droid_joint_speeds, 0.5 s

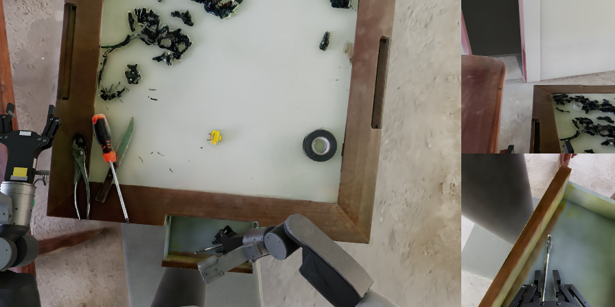R joints -15 54 -36 -112 -15 6 58, 125 -110 -40, -21 54 -82, 95 30 -5, 15. L joints 21 9 0 -120 -7 23 -6, 472 216 188, 96 -14 -25, -14 -99 0, 70. Camera 379 -132 965, -3 -3 -100, -9 -100 3

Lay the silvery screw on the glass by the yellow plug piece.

[0.02, -0.03, -0.03, 0.02, -0.03, 0.00, 0.01, 1.00, 0.00, 0.00, 0.00, 0.00, 0.00, 0.00, 0.00, 0.00]
